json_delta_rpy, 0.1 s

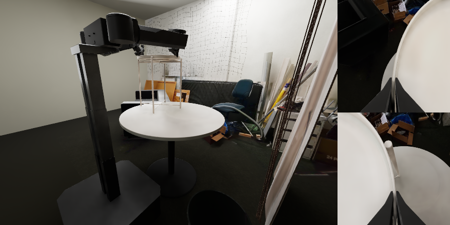R 644 -38 535, 61 13 -78, 7 -99 -11, 4. L 591 399 535, 62 3 -78, 20 -97 12, 5. Camera -384 -854 409, 71 63 -31, 67 -75 0

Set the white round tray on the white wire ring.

{"right": {"position": {"x": -0.1, "y": 0.1, "z": -1.3}, "grip": 0.00}, "left": {"position": {"x": 0.1, "y": -0.1, "z": -1.2}, "grip": 0.00}}
